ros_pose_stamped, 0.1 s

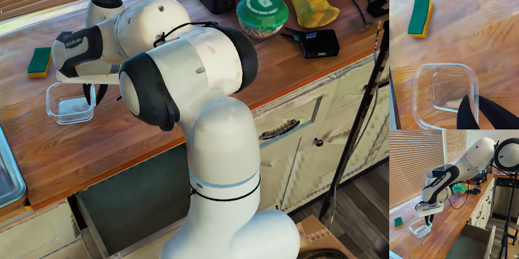R 611 67 222, 6 25 -97, -27 -93 -26, 12. Camera -287 216 1212, 55 -28 -79, -45 -89 0
pose: {position: {x: 0.6108, y: 0.0667, z: 0.2219}, orientation: {x: -0.982, y: 0.139, z: -0.014, w: 0.129}}
gripper: {position: 0.0123}

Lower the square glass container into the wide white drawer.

pose: {position: {x: 0.6150, y: 0.0674, z: 0.2230}, orientation: {x: -0.982, y: 0.138, z: -0.014, w: 0.129}}
gripper: {position: 0.0000}
